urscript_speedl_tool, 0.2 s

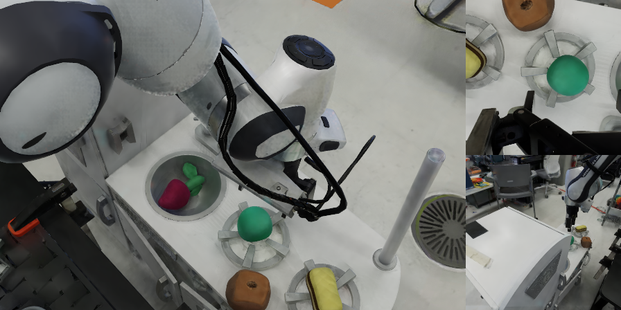R 54 868 469, -12 99 -8, -83 -6 56, 84. Camera 1017, 0 84 54, 100 0 0

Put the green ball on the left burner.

halt
